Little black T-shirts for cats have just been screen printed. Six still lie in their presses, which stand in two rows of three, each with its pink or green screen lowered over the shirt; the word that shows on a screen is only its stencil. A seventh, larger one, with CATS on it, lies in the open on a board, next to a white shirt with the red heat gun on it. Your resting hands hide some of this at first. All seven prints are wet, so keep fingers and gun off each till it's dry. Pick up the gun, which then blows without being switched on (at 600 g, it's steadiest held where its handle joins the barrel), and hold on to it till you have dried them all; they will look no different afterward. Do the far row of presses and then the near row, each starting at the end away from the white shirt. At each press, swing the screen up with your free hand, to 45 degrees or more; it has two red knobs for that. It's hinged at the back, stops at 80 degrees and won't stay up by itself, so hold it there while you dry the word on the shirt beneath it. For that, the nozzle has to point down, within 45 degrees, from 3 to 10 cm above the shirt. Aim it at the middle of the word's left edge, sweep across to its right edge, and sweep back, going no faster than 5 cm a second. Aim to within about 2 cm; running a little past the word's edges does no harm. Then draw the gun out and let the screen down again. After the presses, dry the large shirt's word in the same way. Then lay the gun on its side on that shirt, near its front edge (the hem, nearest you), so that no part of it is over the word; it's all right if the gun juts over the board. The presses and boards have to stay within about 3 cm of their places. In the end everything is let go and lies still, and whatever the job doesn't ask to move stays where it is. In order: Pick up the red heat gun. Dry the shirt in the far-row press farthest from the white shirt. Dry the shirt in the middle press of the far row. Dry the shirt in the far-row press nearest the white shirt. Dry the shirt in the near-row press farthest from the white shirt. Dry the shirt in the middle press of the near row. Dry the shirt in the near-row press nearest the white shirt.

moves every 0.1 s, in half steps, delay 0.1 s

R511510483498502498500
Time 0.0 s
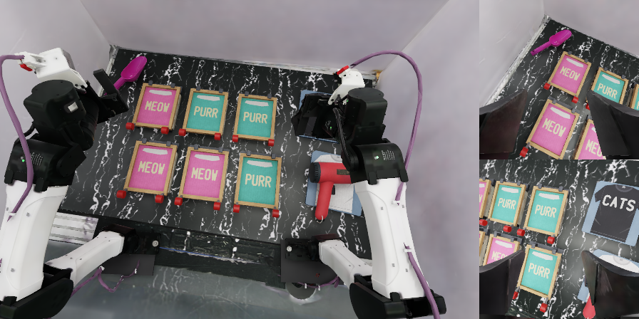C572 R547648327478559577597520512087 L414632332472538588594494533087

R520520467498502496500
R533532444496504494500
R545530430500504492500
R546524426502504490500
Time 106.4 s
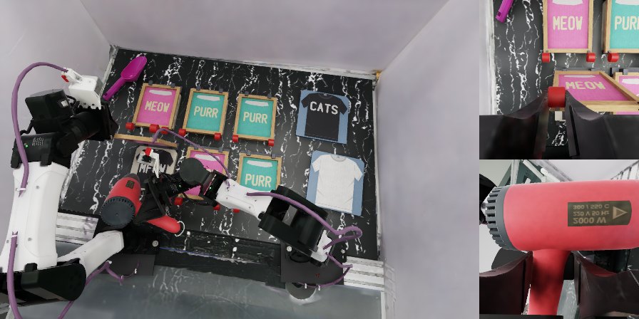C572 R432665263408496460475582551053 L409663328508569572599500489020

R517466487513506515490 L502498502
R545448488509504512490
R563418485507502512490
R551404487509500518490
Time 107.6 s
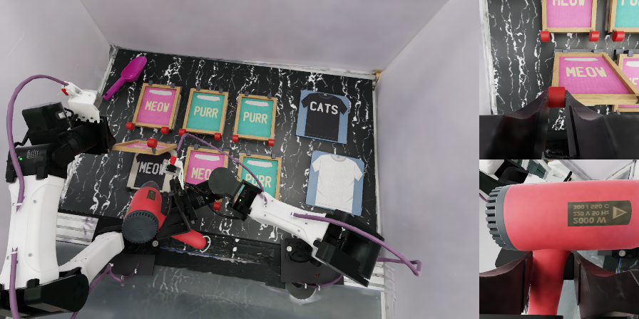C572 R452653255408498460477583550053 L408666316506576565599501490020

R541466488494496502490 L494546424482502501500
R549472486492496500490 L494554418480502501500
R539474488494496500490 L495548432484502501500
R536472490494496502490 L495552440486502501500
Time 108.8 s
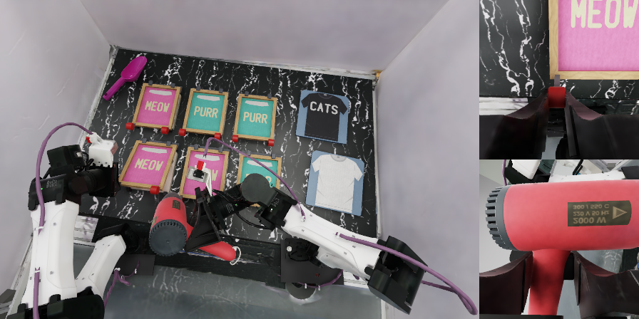C572 R470646248409498458478587543053 L404693288504593538599500489020

R516492499 L499540486498502500500
R514494499496498500490 L499540488498502500500
R512494501 L500536490498502500500
R510492502 L500528492
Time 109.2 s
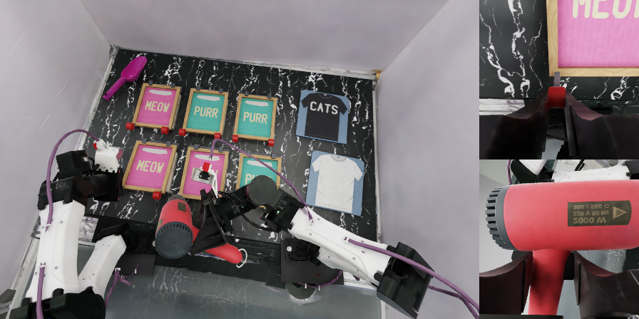C572 R473645247410498457478588542053 L404699285503594533599500489020

R508492504496498500490 L500524494500502500500
R504494504 L502518496
R504494506 L502516496500500500500
R506496504 L502518496
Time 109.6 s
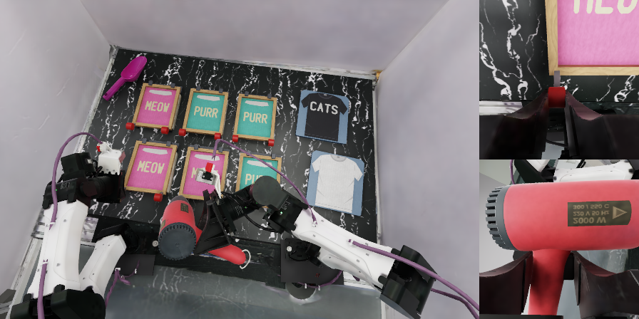C572 R475644247410498457478588541053 L404703284503595532599500489020

R510494504 L500520496500500500500
R512492503496500500490 L500520496498500500500
R506492504 L500514498
R502496504 L502508498502500500528
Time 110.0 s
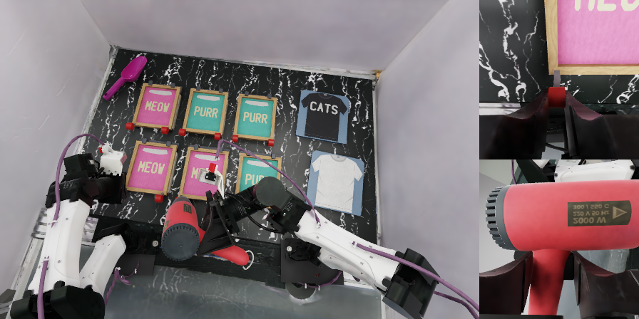C572 R477644246410498457479589541053 L404705283503595530599500489020

R496500506 L500506500504500500528
R494502506 L500502500504500502521
R494500508 L500500504506500502500
R494498508 L500498504506500502500
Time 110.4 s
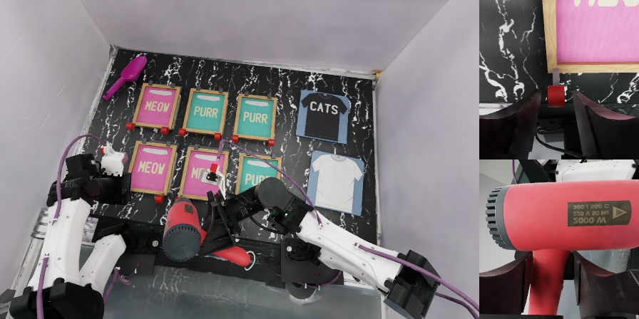C572 R477644246410498457479589541053 L404706283504596528599499489047

R494498508 L498498504506500502500
R494498506 L498498506
R494498506 L498498506
R494498504 L500500506
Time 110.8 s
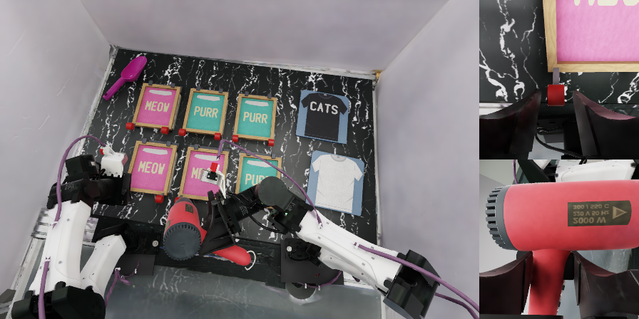C572 R477644246410498457480590539053 L404706282503595530599500489047

R496496502 L498500506
R498492502 L498500506
R500490500 L498500504
R500492500
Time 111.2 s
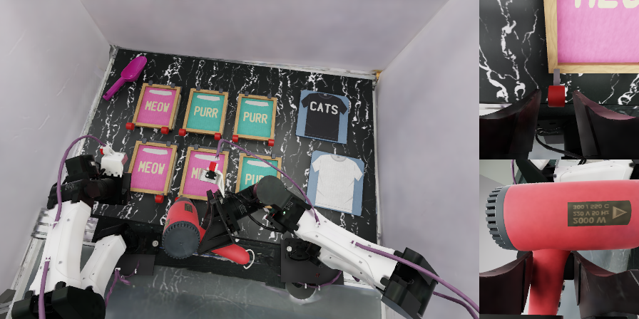C572 R477645247410498457480590539053 L404706283503595530599500489047

R500494500
R500494500
R500496500
R500496500
R500496500
R500496500
R500496500
R500496500
R500496500
R500496500
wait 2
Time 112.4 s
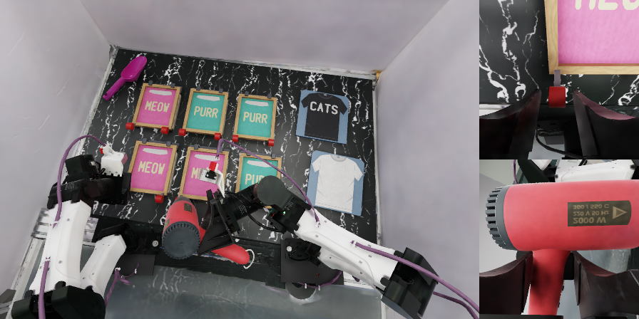C572 R477644247410498457479589539053 L404706283503595531599501489047

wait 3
R506500498 L502470496
R510498498 L500440492
R516498495 L500412490
R516498495 L498414496
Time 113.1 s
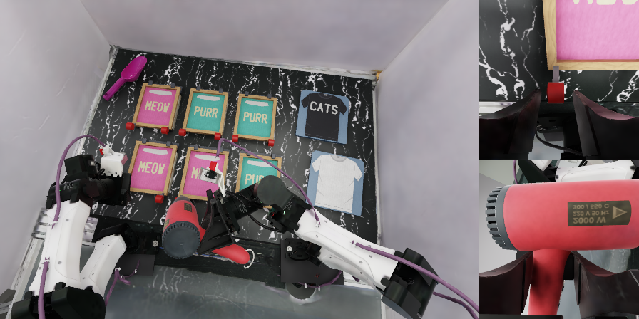C572 R477644247410497457478589540053 L404704282503595530599500489047

R522500491498498498490 L510414492
R525504489496498494490 L521420481500500498500
R527508489494498492490 L529408483
R531512486492498490490 L551420483
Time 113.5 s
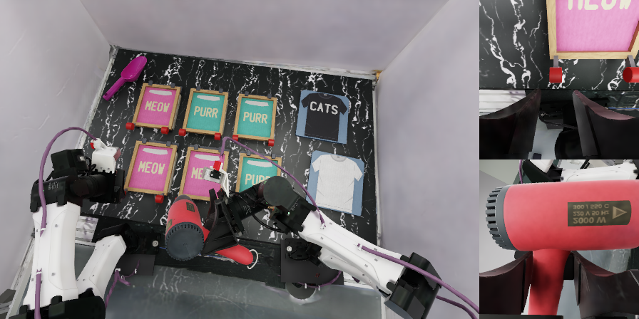C572 R479641247410496457476588542053 L405692283503595532599501488047

R531518484490498490490 L571444477502496498500
R531524484487498487490 L587466472500494498500
R523532489485498485490 L559476475500486498500
R521536489483498483490 L555482483502480498500
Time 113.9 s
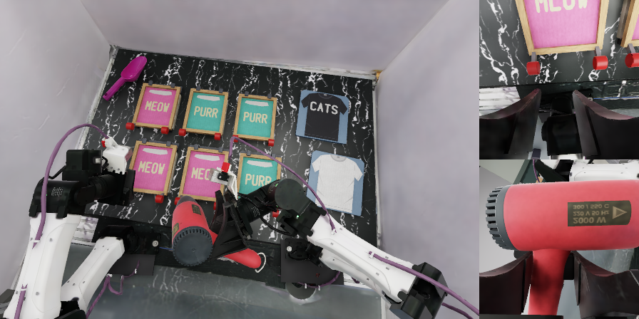C572 R483637245411495456473586543053 L417685280507594532598500479047

R522540491483498483490 L558486489506476500500
R525540489483500483490 L578490490508482500500
R522538491483500483490 L560490495508482498500
R522536491483500485490 L554498503508476498500
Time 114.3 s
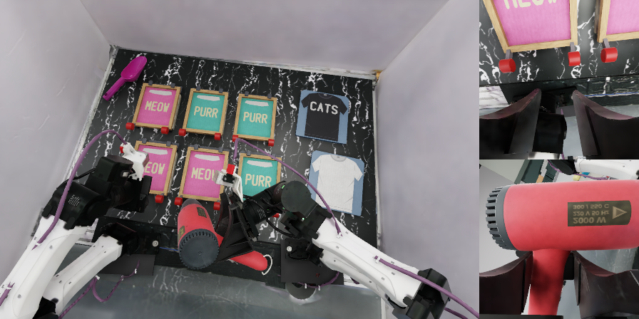C572 R487637244411495455474587542053 L429685276508595532598499478047

R522538491483500485490 L559504511510476498500
R524542493483500483490 L578512508512484497500
R518540493483500483490 L563508511512484497500
R516536493483500483490 L557522515512480497500
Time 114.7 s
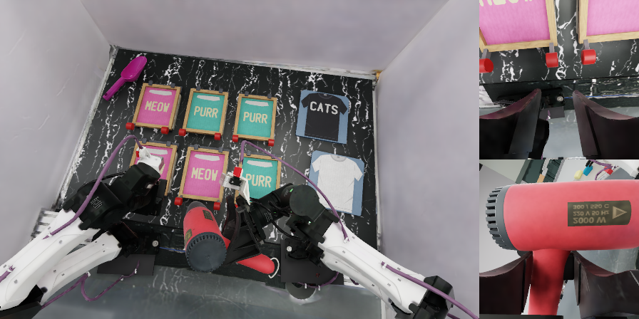C572 R490637242411495454474587541053 L439687275506595531598500480047

R516540493483500483490 L555536517512480497500
R516544495481500481490 L559546515514484497500
R512544497481500481490 L549540514512488497500
R506544500481500481490 L533538520512488495500
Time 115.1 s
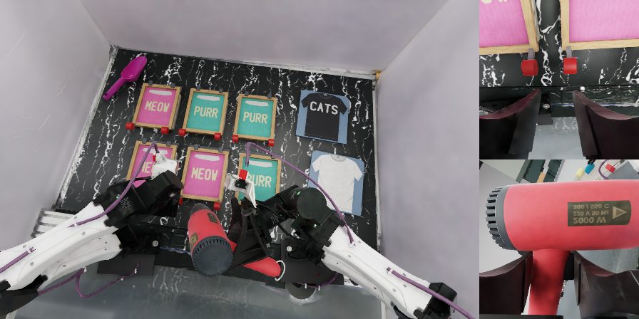C572 R493636241412495453473587541053 L447694274504595532599501484047

R502544502481502483490 L521534525514488493500
R502546502481502483490 L513536523512492495500
R502544502483502483490 L511532521510494498500
R500540504483502483490 L511524521510496498500
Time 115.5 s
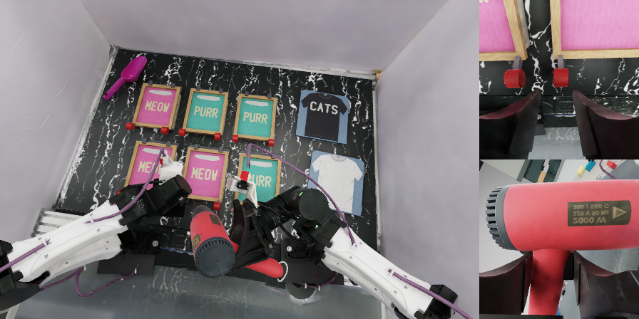C572 R494637240412495453474588540053 L450700275504594534599500487047

R500538504485502485490 L511518519510496498500
R498538504483502485490 L507516518510496498500
R498538504483504485490 L505514516510496500500
R498536504485502485490 L503516516508496500500
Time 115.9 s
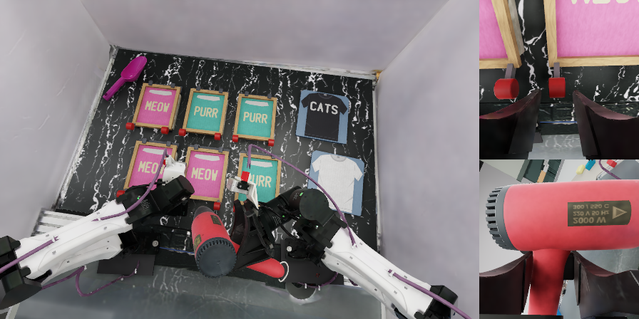C572 R495638240412496453475589538053 L451704276506593535599499487047

R498524504489502488490 L503516516508496502500
R498510504494502494490 L503510514508496502500
R498504502 L501504512506496502500
L501498512506496500500
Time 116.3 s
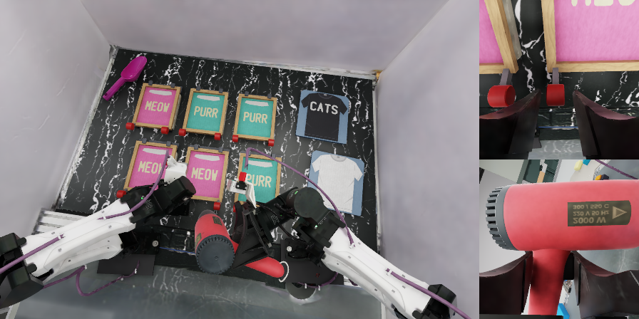C572 R495642240412498453480592533053 L452707277505593536599499487047

L498498510506496500500
L498498508506496502500
L496498508506498502500
L496498508504498502500
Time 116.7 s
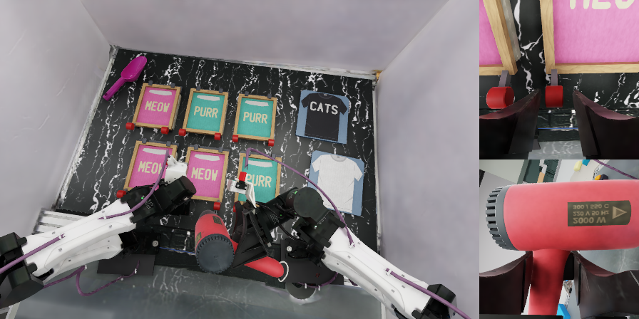C572 R494642240411498454481593533053 L452707277506593537599499488047

L496498506
L498500502
hold
hold
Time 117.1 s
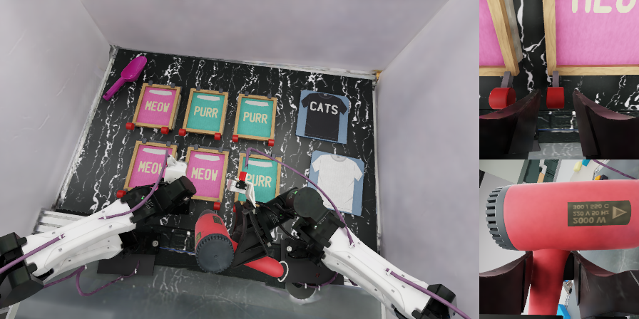C572 R494642240411498454481593533053 L452707278505592538599500489047

hold
hold
L500500500500500500470
L500500500500500500470
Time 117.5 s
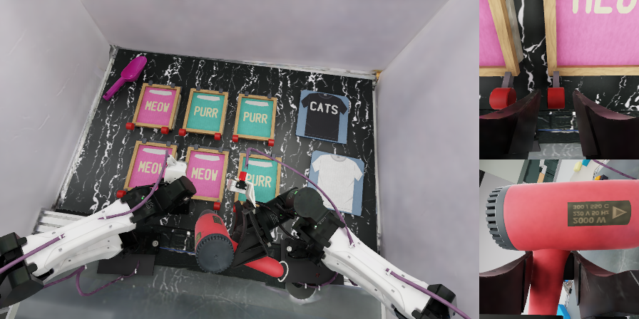C572 R494642240411498454481593533053 L452707278505592539599500489043

L500500500500500500478
hold
hold
hold
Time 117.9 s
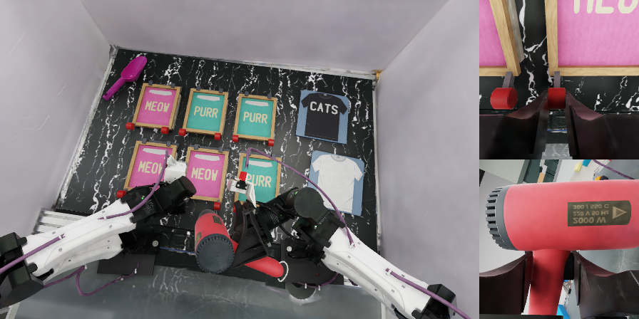C572 R494642240411498454480592533053 L452707278504592539599500489020

R502506502 L502482502
R502512504 L502466506
R500518506502502500490 L505438516
R498520510 L505410524
R497520512 L506394532
R491522516506502500490 L508394542
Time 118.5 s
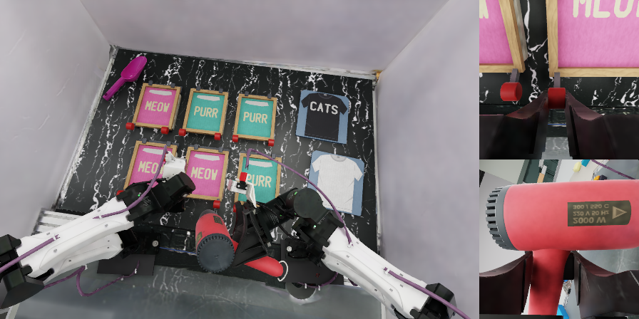C572 R494644241411498454481592533053 L452700280504592538599501489020

R485524521506502502490 L508400550
R483524521508502502490 L509406554
R481526525510504504490 L511410562
R479524525512506505490 L511412570
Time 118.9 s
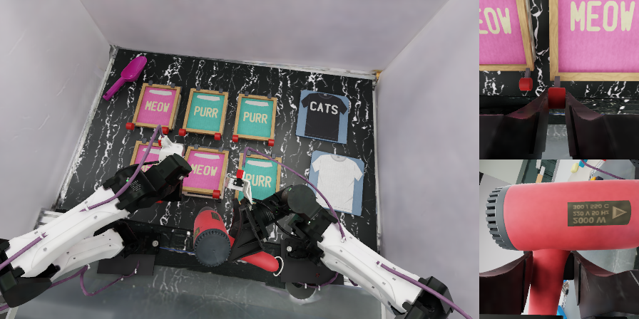C572 R493647243411499455482593533053 L452688285503593537599501489020

R477524527514506505490 L512416576
R475526529514506505490 L512424582506502498500
R475526529514506507490 L514432585506502498500
R475524529514506507490 L514438587506502498500
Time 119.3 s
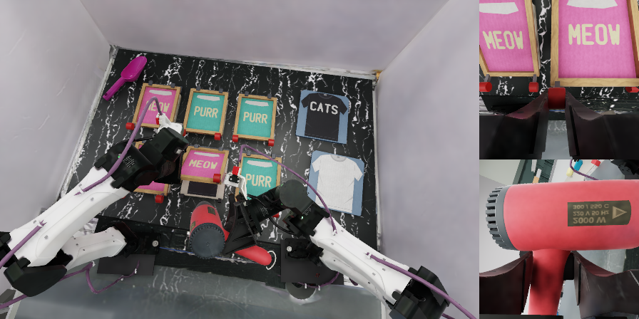C572 R489651246410500457483592536053 L454675296503593537599501489020

R475522527516504509490 L515446593
R477522525516504509490 L515452597
R477520523516504509490 L515460595
R485512517514502507490 L511474568
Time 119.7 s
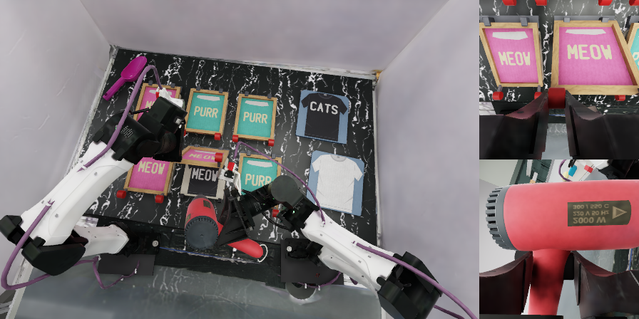C572 R485656251409501460484591539053 L455667309503592539599501489020

R481514519516502509490 L511484558
R479516519516502509490 L510488548
R479516519516502509490 L510490546
R479516519516502509490 L508494532
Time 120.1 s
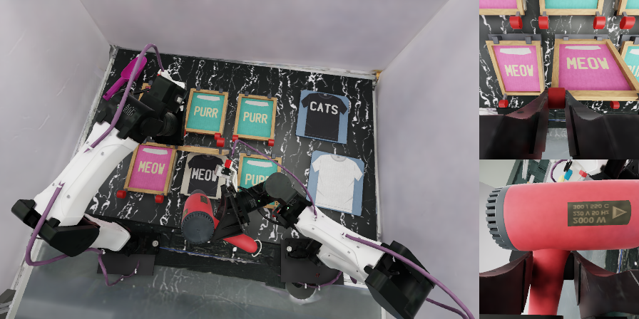C572 R483659253408501461484589542053 L456664318503592540599501489020

R483508515516502509490 L505498512
R483506513517500511490 L504500502
R485504511516498509490 L504500502
R486502507516498509490 L504498502
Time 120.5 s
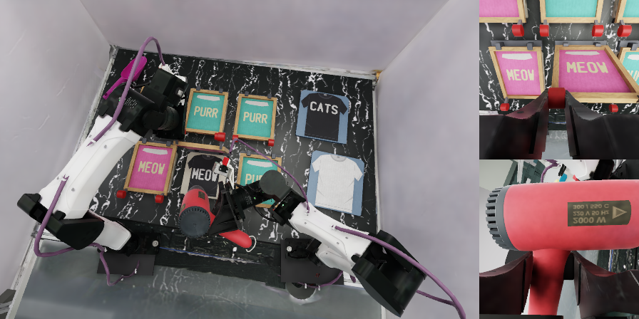C572 R480663257407502465485589544053 L456664321503591541599501489020

R486498505514496509490 L504498500
R486496503515496511490
R484496503515496511490
R488492501515496511490
